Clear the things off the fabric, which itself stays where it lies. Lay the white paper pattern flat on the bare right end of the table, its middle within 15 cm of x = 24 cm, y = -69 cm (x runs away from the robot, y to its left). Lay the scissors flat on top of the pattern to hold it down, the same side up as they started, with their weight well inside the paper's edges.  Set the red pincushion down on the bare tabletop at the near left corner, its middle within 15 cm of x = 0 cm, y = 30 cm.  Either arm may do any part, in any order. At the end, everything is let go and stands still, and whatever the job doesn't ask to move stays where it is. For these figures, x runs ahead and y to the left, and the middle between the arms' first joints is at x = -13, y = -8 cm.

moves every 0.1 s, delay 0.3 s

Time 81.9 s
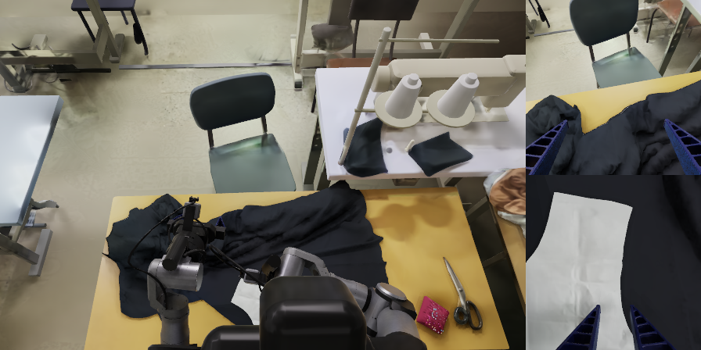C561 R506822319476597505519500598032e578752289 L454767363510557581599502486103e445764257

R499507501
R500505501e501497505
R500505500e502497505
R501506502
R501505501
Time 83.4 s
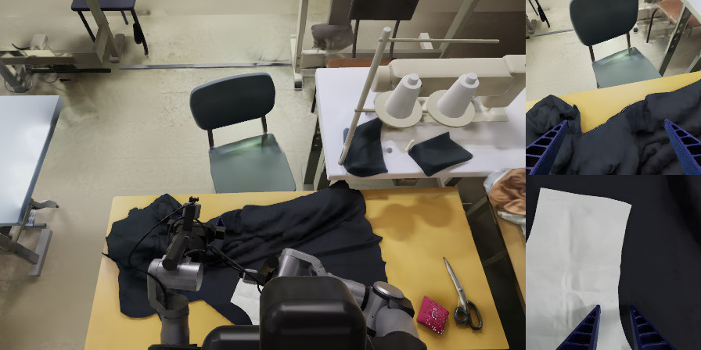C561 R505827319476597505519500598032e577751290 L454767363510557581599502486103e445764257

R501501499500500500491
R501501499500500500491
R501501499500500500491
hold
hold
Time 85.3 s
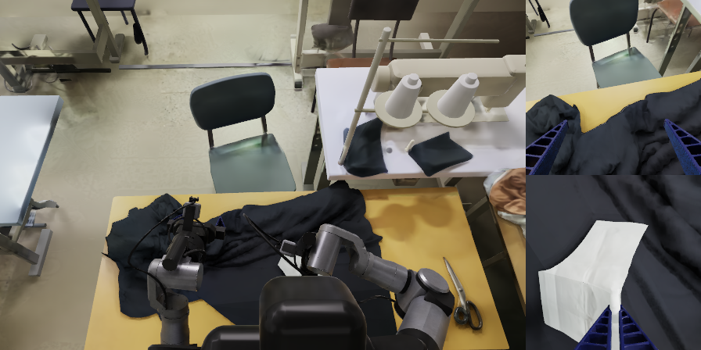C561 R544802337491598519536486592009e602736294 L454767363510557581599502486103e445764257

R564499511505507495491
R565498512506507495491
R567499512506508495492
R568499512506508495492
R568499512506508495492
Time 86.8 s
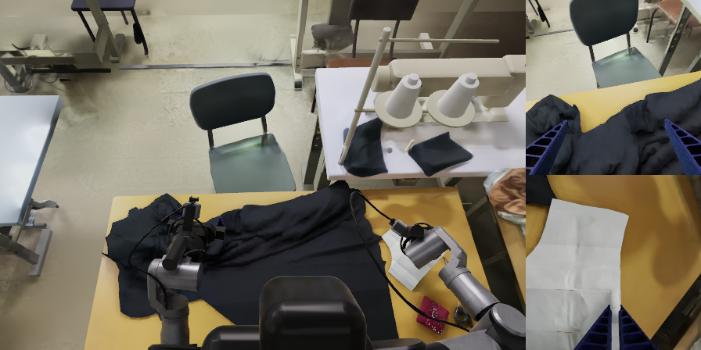C561 R640812359526588539558453567009e625721275 L454767363510557581599502486103e445764257

R518517521502503499492
R510507512501502499516
R502501506501501500516
R499498504501500501512
R498499503
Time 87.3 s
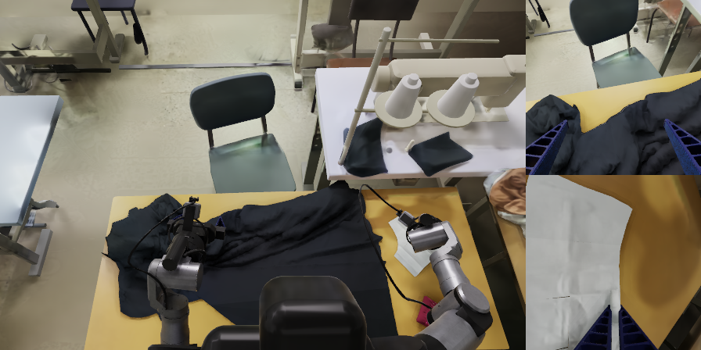C561 R651824370530587540559451564011e615730286 L454767363510557581599502486103e445764257

R498498504
R498498504
R499498503
R499499502
hold
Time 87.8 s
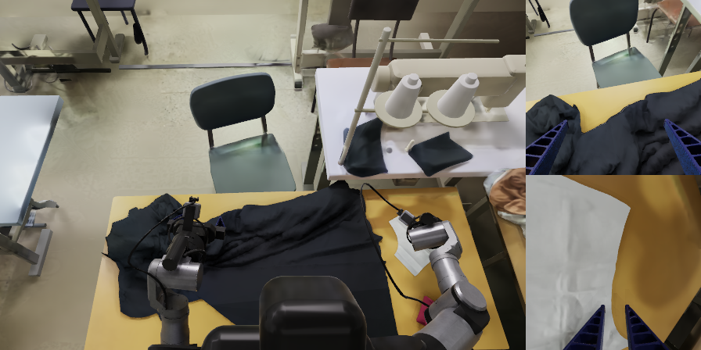C561 R651823371529587540559451564023e614730288 L454767363510557581599502486103e445764257

hold
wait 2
R500487498
R501473496
R504472487504513500507
R504480478508526501507
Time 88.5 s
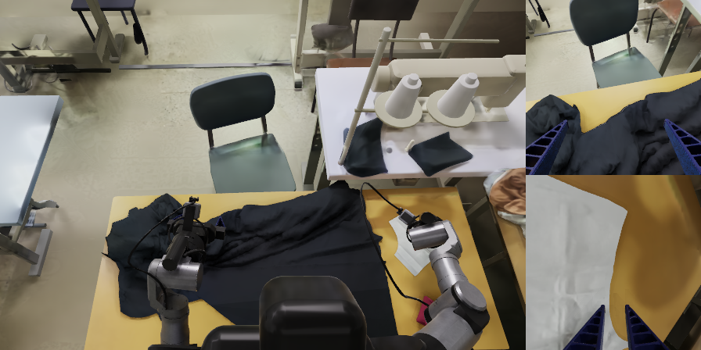C561 R651822371529587540560451563023e615730286 L454767363510557581599502486103e445764257

R502491474509529502511
R504495474510530502508
R505498473510531502511
R504498473510531502508
R505498474510531502511
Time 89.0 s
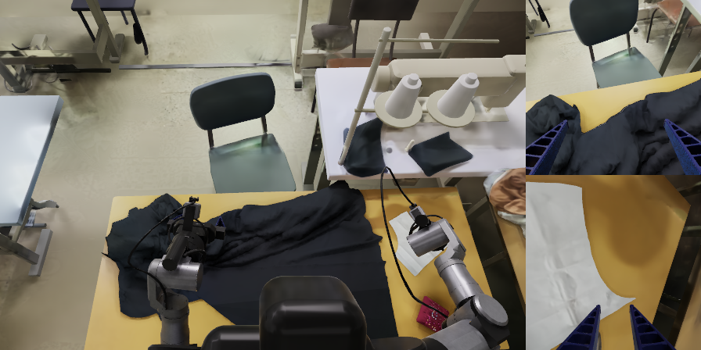C561 R654812361544582536581446524035e621728279 L454767363510557581599502486103e445764257

R505498474510531502508
R505497474510531502511
R505497474510531502508
R506497474510531502511e493512496
R506498473510531502508e493512496
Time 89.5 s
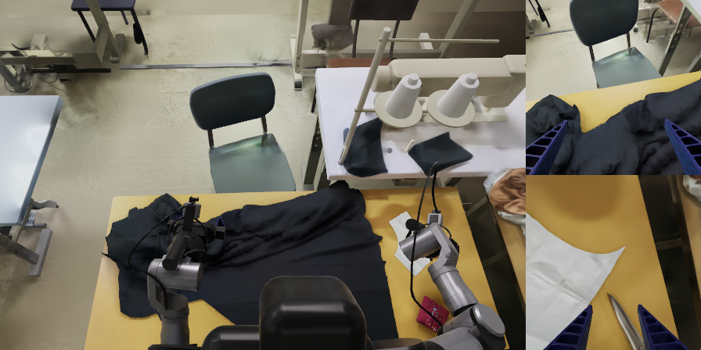C561 R657811347558579521579450465052e620732275 L454767363510557581599502486103e445764257

R506498472510532502511
R507497472510532501508
R507497473510532502511
R506498472510532502508
R506498472510532502511
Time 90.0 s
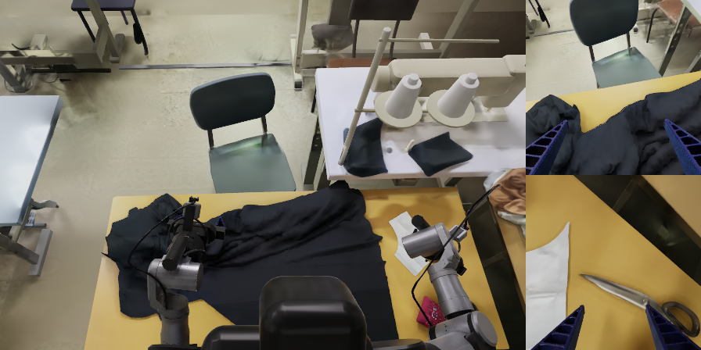C561 R660809333562579501546465418068e617736273 L454767363510557581599502486103e445764257

R506498472509532502508
R507498472509533502511
R506499472510532502508
R506500471510532502511
R506500471510532502508
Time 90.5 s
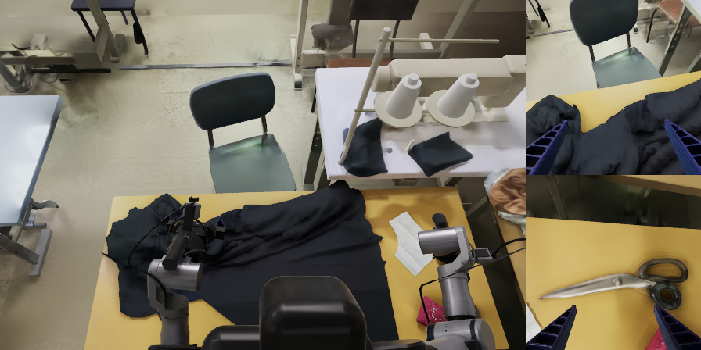C561 R663808320553583481491483402085e617738271 L454767363510557581599502486103e445764257

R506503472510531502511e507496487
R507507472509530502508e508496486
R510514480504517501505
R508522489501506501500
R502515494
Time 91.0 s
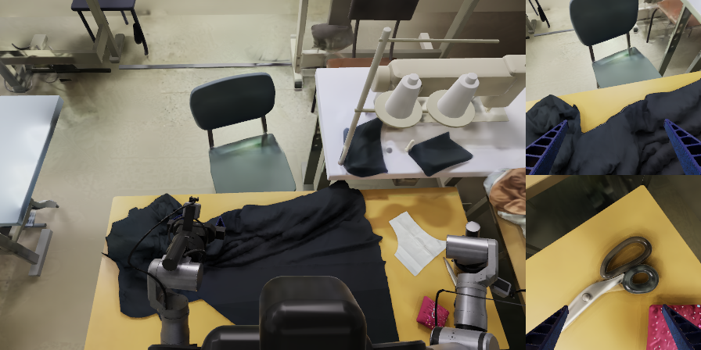C561 R666810306535589472439499421101e618738267 L454767363510557581599502486103e445764257

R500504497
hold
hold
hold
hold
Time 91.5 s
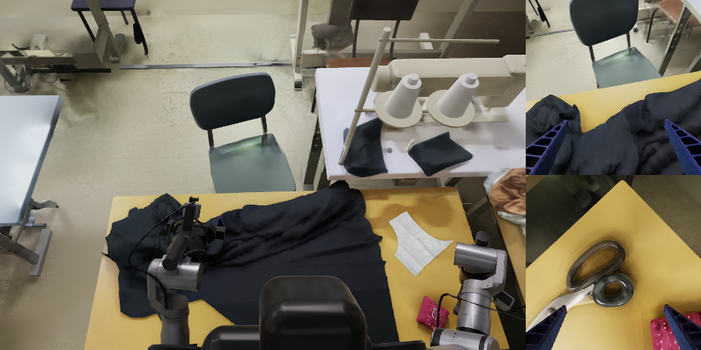C561 R668815303533590471435499424102e618738266 L454767363510557581599502486103e445764257

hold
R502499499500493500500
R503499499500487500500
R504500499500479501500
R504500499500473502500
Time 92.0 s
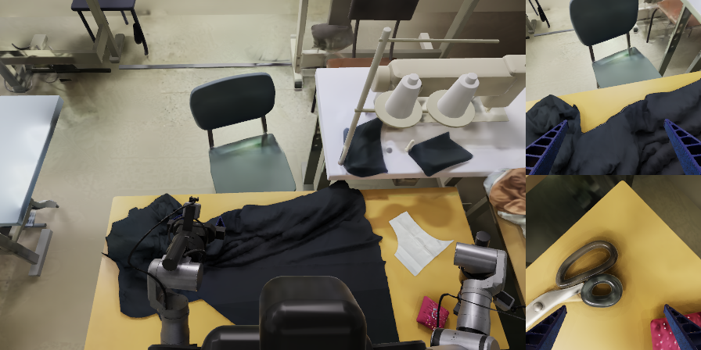C561 R668815303534590472438499422102e619738264 L454767363510557581599502486103e445764257

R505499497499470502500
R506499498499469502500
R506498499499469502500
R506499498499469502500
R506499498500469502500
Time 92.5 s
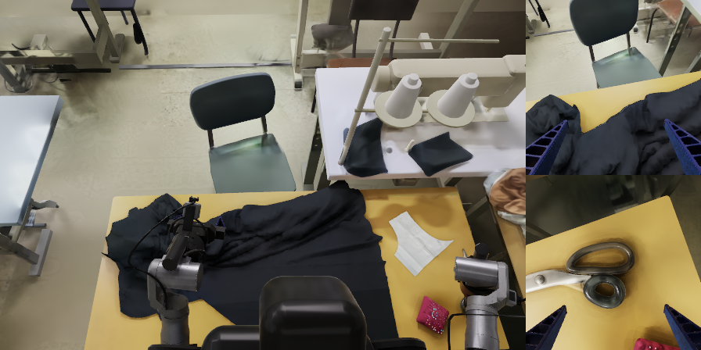C561 R670815303540591490483497402102e622736252 L454767363510557581599502486103e445764257

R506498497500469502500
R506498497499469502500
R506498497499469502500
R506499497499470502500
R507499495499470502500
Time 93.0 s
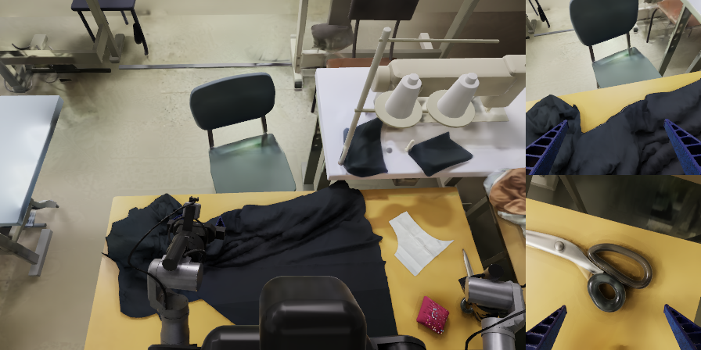C561 R673815303535593512542496409102e625730240 L454767363510557581599502486103e445764257

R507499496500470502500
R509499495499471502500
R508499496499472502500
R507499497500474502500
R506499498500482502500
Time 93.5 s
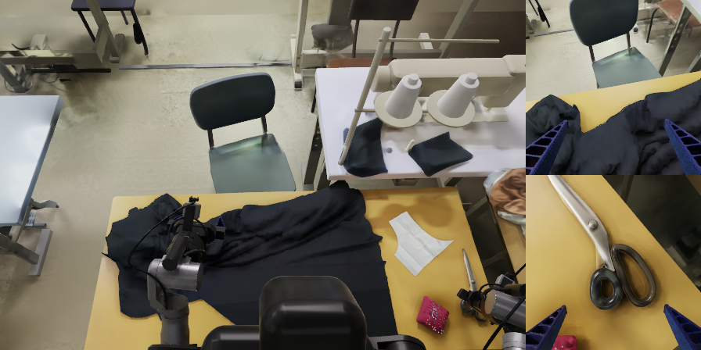C561 R674815302519595526586498449102e627724237 L454767363510557581599502486103e445764257

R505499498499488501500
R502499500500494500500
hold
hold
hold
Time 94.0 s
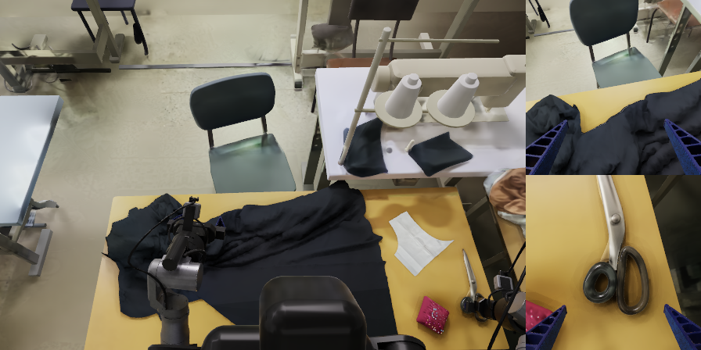C561 R677814301507595530598499478102e629722240 L454767363510557581599502486103e445764257

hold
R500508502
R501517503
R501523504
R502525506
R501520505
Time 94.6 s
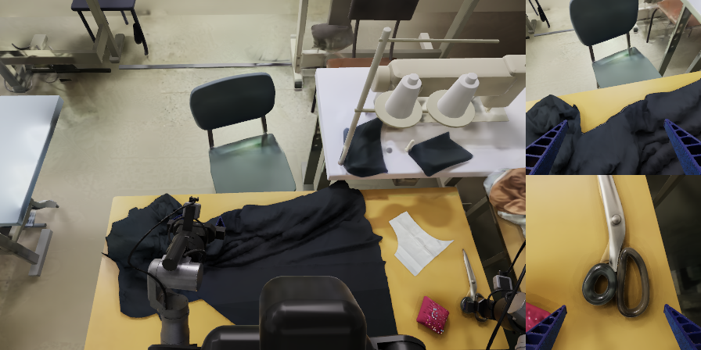C561 R677818301507595530598499478102e628724241 L454767363510557581599502486103e445764257

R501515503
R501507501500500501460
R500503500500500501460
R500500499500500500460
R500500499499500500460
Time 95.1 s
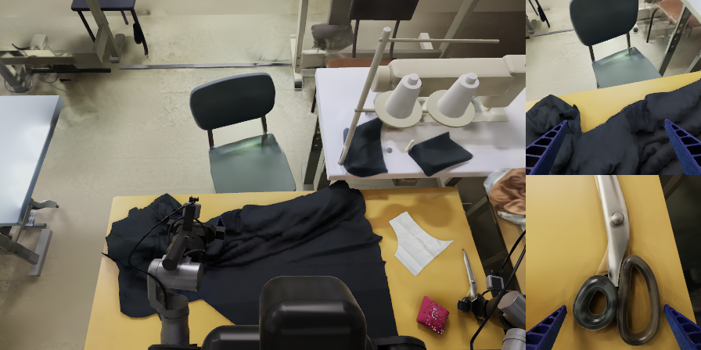C561 R677826304507595531598500478089e626729248 L454767363510557581599502486103e445764257

R500500500500500500460
R500500500500500500460
hold
hold
hold
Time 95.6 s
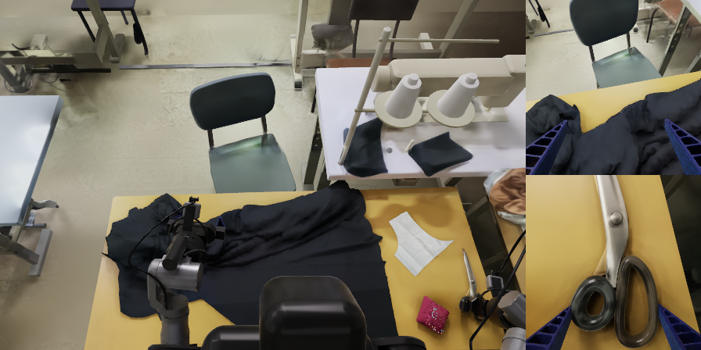C561 R677826304507595531598500478088e627729248 L454767363510557581599502486103e445764257

hold
R499488501
R499475502500501500490
R488474520500510499490
R486486523501510499490
R474490532501511500490
R469494538500523500490
R459494554502524500490
R457496556502524500490
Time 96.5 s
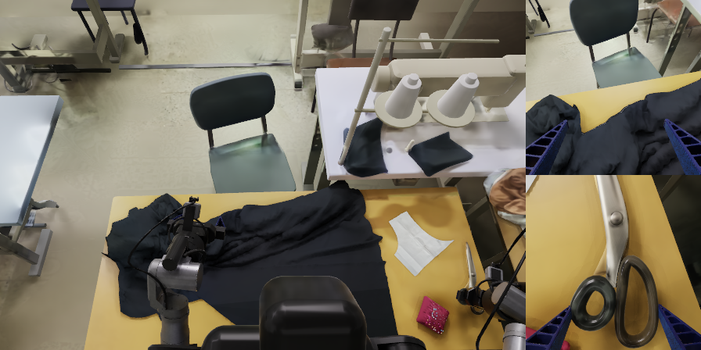C561 R672819309512596527592499460088e627727247 L454767363510557581599502486103e445764257

R457497554501524500490
R457496555501524500490
R458496554501525500490
R460497552501526500490
R460498550500525500490
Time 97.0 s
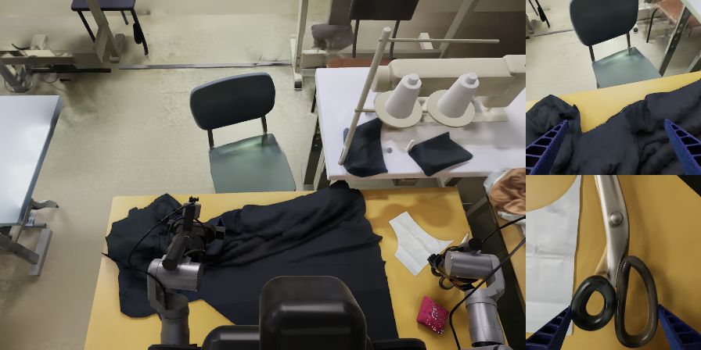C561 R650818334524595518562499421088e621733263 L454767363510557581599502486103e445764257

R472508537500517500490
R483519523501510500490
R497521506499506499490
R499515502
R502505502
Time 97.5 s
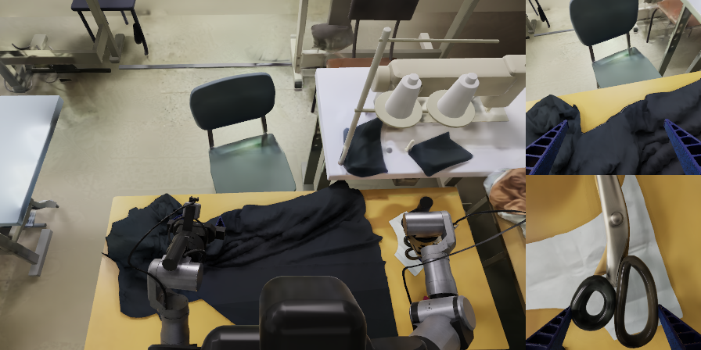C561 R634822354529595509529500404088e608738286 L454767363510557581599502486103e445764257

hold
hold
hold
R501500501501499500516
R501500501501499500516
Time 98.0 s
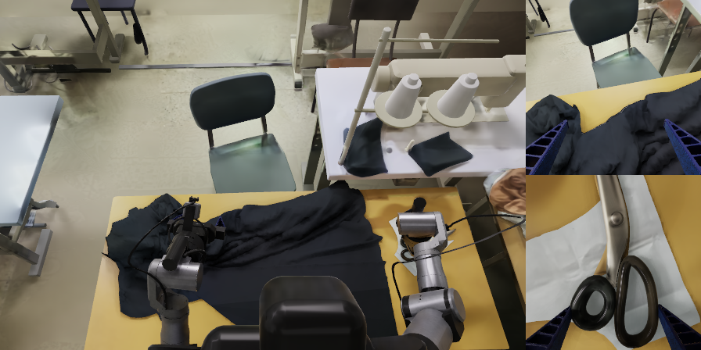C561 R633825354530595508527500404088e605739289 L454767363510557581599502486103e445764257

R500499501500500500513
hold
hold
R500502498
hold
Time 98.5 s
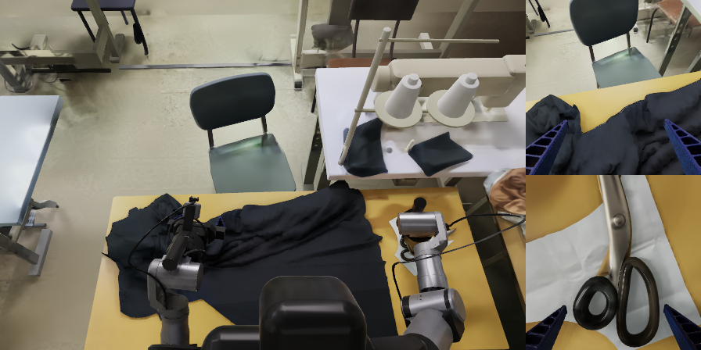C561 R634825355530595509528500404101e605739289 L454767363510557581599502486103e445764257

R500487499
R499473499
R495457495
R490449487
R491458488
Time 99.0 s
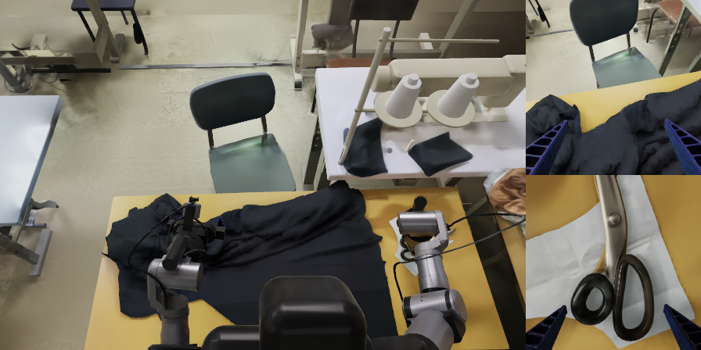C561 R634820354530595507527499404101e607738287 L454767363510557581599502486103e445764257

R492471491
R495487495
R500495500
hold
hold
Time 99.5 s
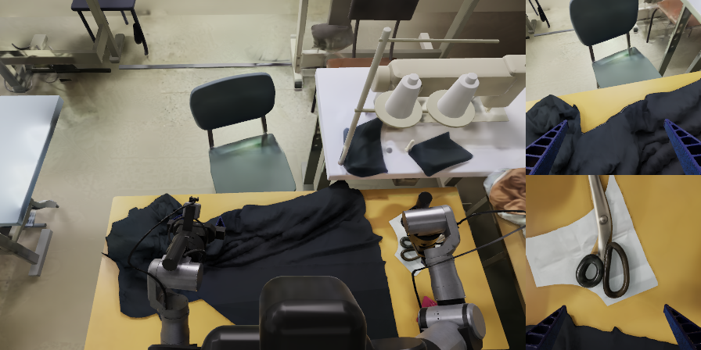C561 R629803348530595508528500404101e614737280 L454767363510557581599502486103e445764257

R503499488500495500500
R505500476500490501500
R509501459500484501500
R511501449500480501500
R513501441499479500500e525478431
R512500440499478500500e519472431
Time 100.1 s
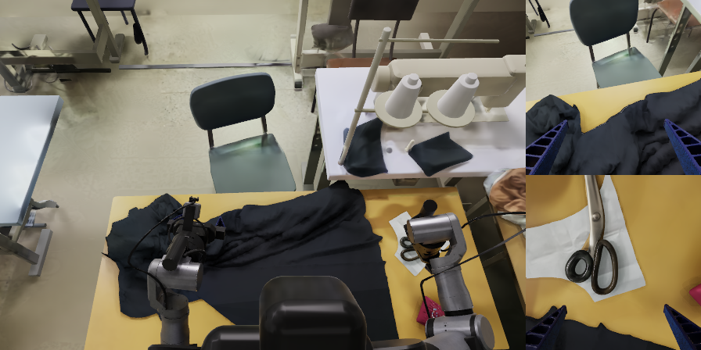C561 R631803339527596512541500409101e618735268 L454767363510557581599502486103e445764257

R512501439499477500500
R512501439499478501500
R513503441499479501500
R513505444499480501500
R510511465499489500500
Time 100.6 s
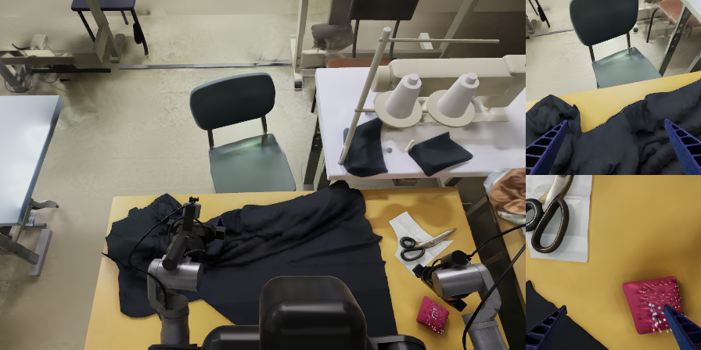C561 R637804309518596520575500434101e626726237 L454767363510557581599502486103e445764257

R508516486500496500500
R503511498
R501504498
hold
hold
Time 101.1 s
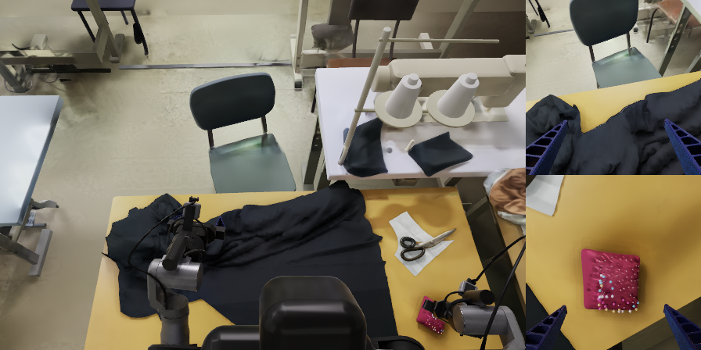C561 R642809293513597523587500450101e623719221 L454767363510557581599502486103e445764257

R496513504500503500500
R493525507500506500500
R494532508500504500500
R500532508
R502527506
R503521504
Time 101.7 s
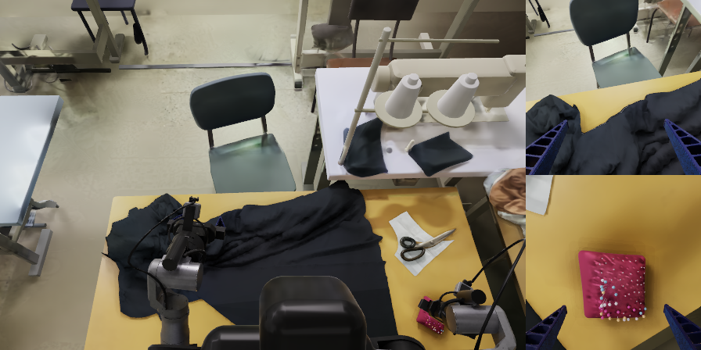C561 R640817296514596522584500446101e622724223 L454767363510557581599502486103e445764257

R502511502500500500460
R501504500500500500460
R500501501500500500460
R500501500500500500460
R500501500500500500460
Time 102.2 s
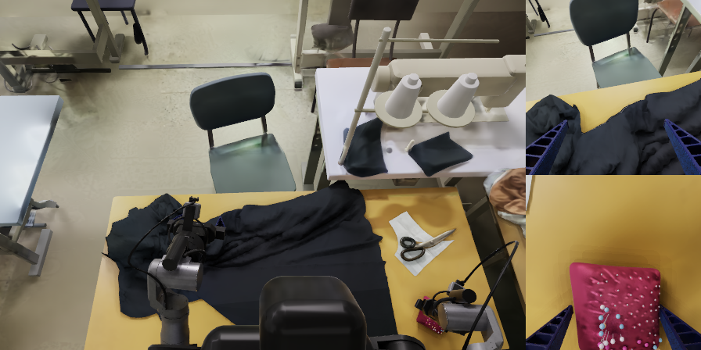C561 R641825298514596522584500446076e621730227 L454767363510557581599502486103e445764257

R500501500500500500460
R500500500
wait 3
R500486500
R500471500
R479467506500490500490
R457472509500481500490
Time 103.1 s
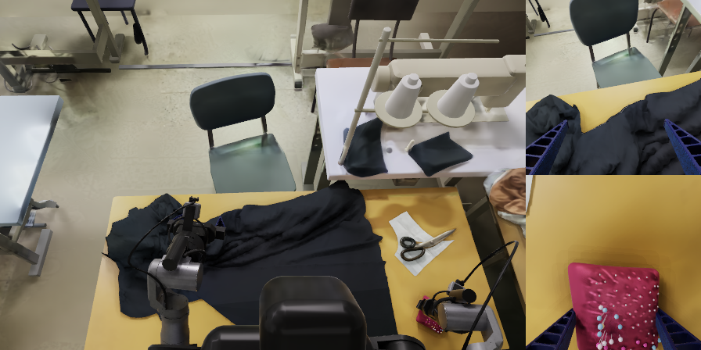C561 R641824297514597522584500446076e621728227 L454767363510557581599502486103e445764257

R440485511500474500490
R435496511500471500490
R430500511500470501490
R431499512500470501490
R430499512500470501490
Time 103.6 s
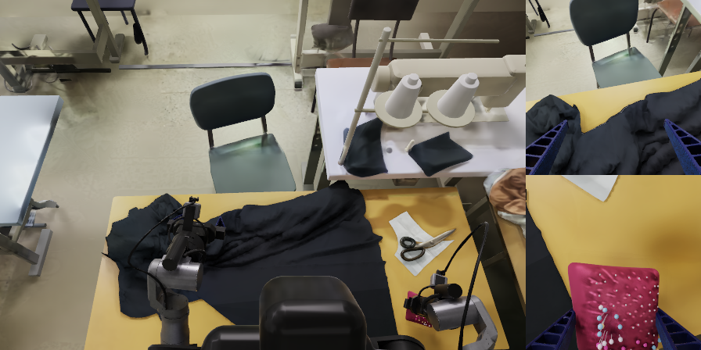C561 R620814301506597525597500476076e624725227 L454767363510557581599502486103e445764257

R432499512500471500490
R432499512500471500490
R430499512501470501490
R431499512501470501490
R432499511500471501490
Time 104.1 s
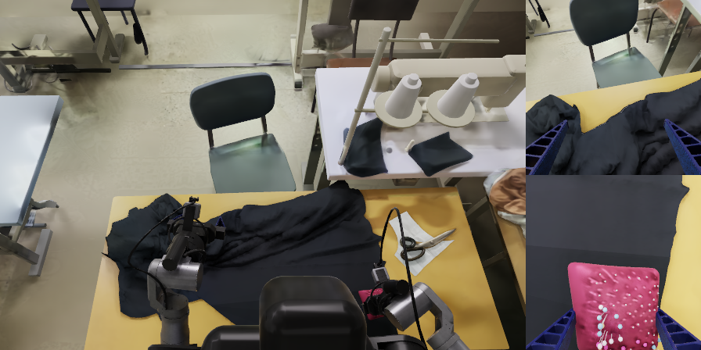C561 R585814307493597524596499529076e622732241 L454767363510557581599502486103e445764257

R432499512500471501490
R434500512500471500490
R434500512500471500490
R434500512500471500490
R435500512500471500490
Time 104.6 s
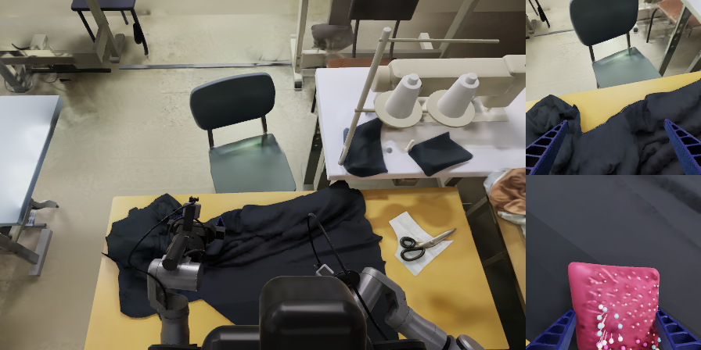C561 R550814312480597517567501575076e611745263 L454767363510557581599502486103e445764257

R436500512501472499490
R437501512501472499490
R437501510500472499490
R456514509500481500490
R474526506500489500490e476496513
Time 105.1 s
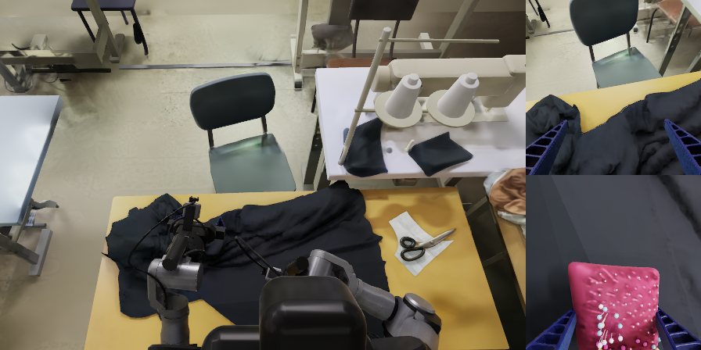C561 R515814317474596505518500598076e589750285 L454767363510557581599502486103e445764257

R493528502499496498490e490498505
R498519501
R501510500500500500527
R500503499500500500527
R500500500500500500522
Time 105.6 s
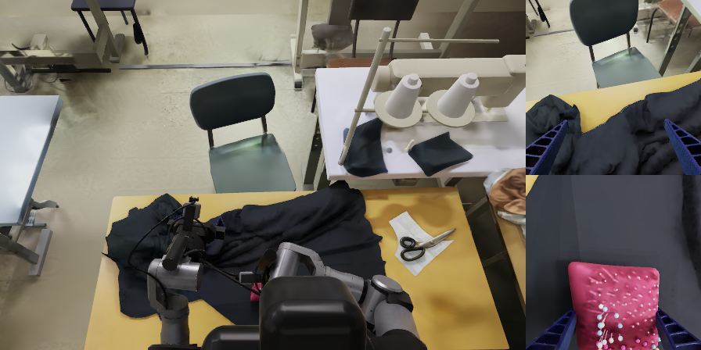C561 R502823320474597500498500600076e575749294 L454767363510557581599502486103e445764257

R500500500500500500505
hold
hold
hold
hold
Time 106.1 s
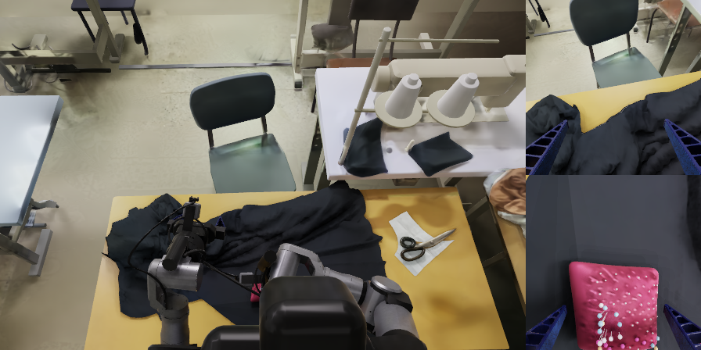C561 R502824319474597500498500600101e576749294 L454767363510557581599502486103e443764256

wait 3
R500487500
R500473500
R506456504501504501500 Le480496499
R514447505501508501500 Le474494499
R533461509503518503500
R550479512504528504500e551493485
R562491509502532502500e556492476 Le479494500
R558491510503531503500 Le474492500
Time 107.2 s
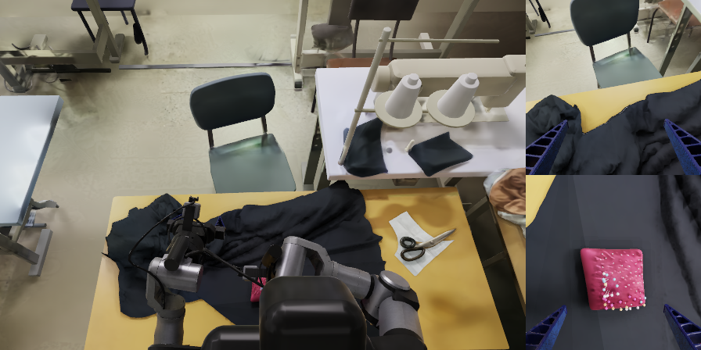C561 R509805321473596505513499599101e584746294 L454767363511557581599502486103e438762256

R559492510503531504500 L507506493498506502500
R560492510503531503500 L513512487497512503500
R560492511504532503500 L519519478495519506500
R559493510504532503500 L524524471492524508500
R561493510503532503500e528484466 L526527468491527509500
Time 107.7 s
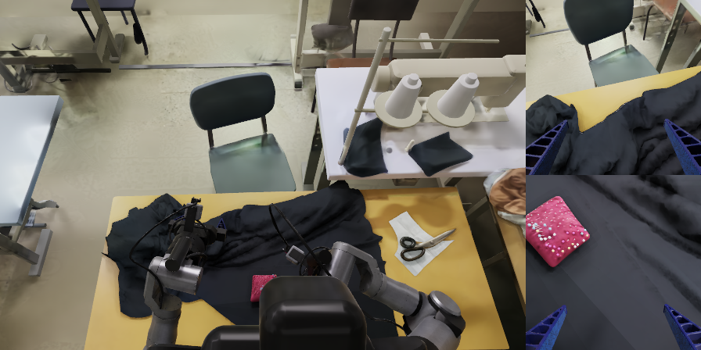C561 R541801327478594524567497574101e607742280 L457769361516559579597504477103e432760255

R561492511503532503500e523484469 L526530466491528509500
R559493510503530502500 L526532465491527509500
R556494509503529502500 L526532465490527509500
R542495507502521502500 L526531465490527510500
R530496505501515501500 L524531465490527510500
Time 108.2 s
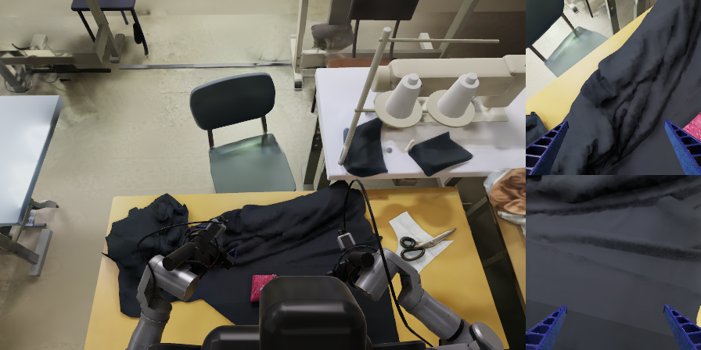C561 R572798333492592539597498525101e620736264 L472782345541572556572512432103e422756255

R515498503501508501500 L525532464490527510500
R505500501 L522532465490527510500
L522532466490526510500
L520533469491523510500
L513530479494513507500
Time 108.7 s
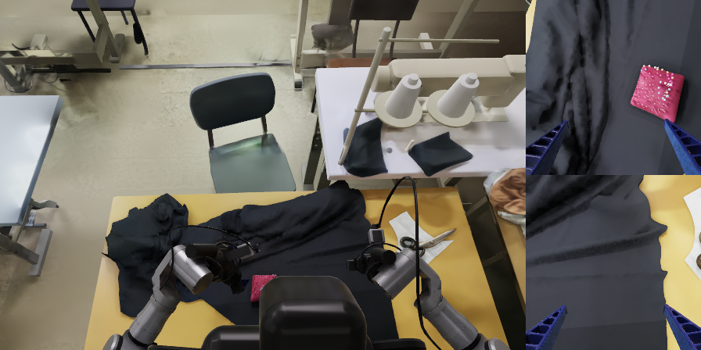C561 R585797335499591542600500501101e623734258 L489796328549585519525507403103e420753264

L505527489496504505500
L497517496497500503500
L493508498498498502500
L490504499499497502500
L490504499499497503500
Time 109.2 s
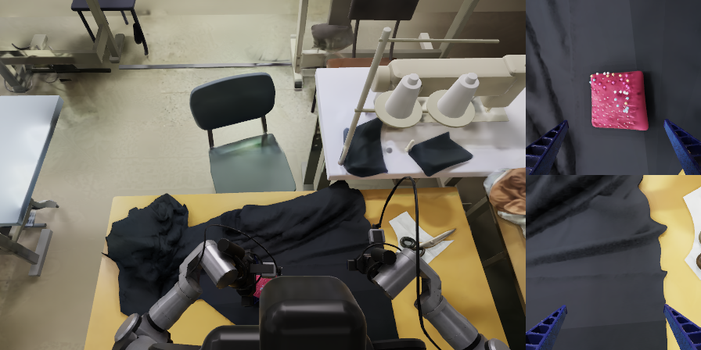C561 R585797335499591542600500501101e623734257 L499808319544590501499501400103e426754272

L490504499498497503500
L491504499498497502500
L494504499
L496503499
L498502499
